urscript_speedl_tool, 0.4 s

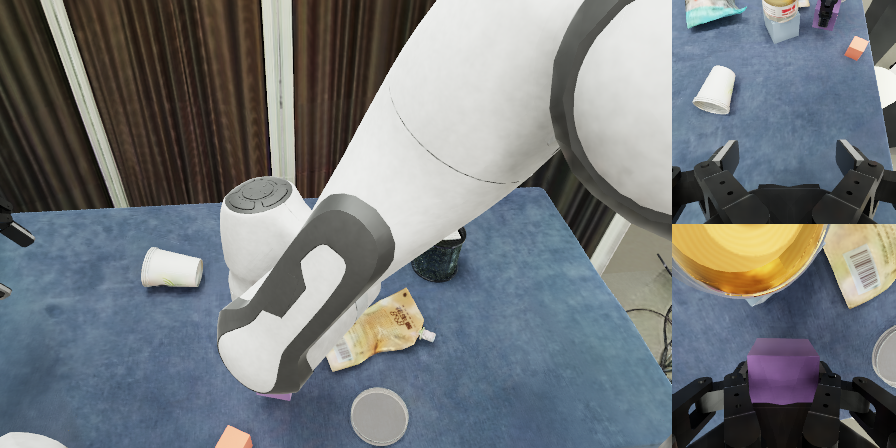R -67 655 384, 1 100 -2, 99 -1 -16, 47. L -403 500 441, 50 86 6, 12 0 -99, 85. Camera 722, 2 68 73, 100 -3 0

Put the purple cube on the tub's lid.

speedl(in_tool([-0.003, 0.120, -0.008, 0.00, -0.01, 0.23]), a=5) # right
rq_move(115) # right
speedl(in_tool([0.000, 0.000, 0.000, 0.00, 0.00, 0.00]), a=5) # left
rq_move(0) # left
